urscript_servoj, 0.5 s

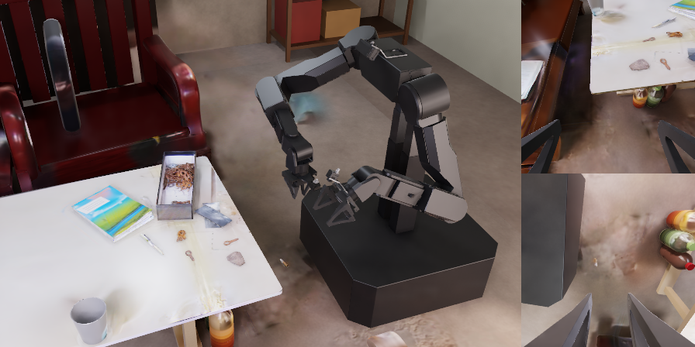R joints -64 8 95 -89 -62 17 81, 446 61 86, -1 1 -100, 98 20 -1, 35. L joints -11 -17 10 129 12 -2 -61, 465 299 183, 85 7 -53, -1 -99 -15, 99. Torso joints 220. Base. Camera 1049 1468 1214, -26 -78 -56, -95 31 0
servoj([-1.1168, 0.1417, 1.6662, -1.5599, -1.0806, 0.2951, 1.4054]) # right
rq_move(166) # right
servoj([-0.2003, -0.2983, 0.1764, 2.2510, 0.2141, -0.0291, -1.0624]) # left
rq_move(3) # left
set_torso([0.220])
set_base([0.000, 0.000, 0.0000])

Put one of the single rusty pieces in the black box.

rq_move(164) # right
set_base([0.024, 0.008, 0.0000])
